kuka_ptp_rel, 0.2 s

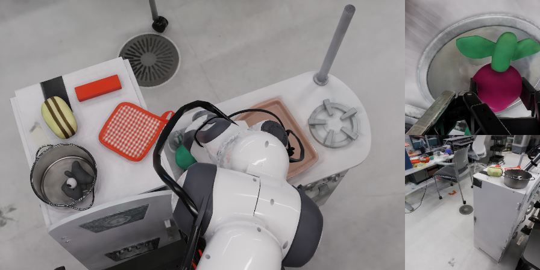R joints -39 78 10 -87 32 158 -110, 518 -246 -363, 15 31 -94, -69 72 13, 52. Camera 96 -65 1054, 35 -13 -93, -34 -94 0

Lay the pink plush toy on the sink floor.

PTP_REL {A1 0.52, A2 2.02, A3 -0.17, A4 2.19, A5 -0.10, A6 -0.30, A7 0.33}
GRIP(11.5)
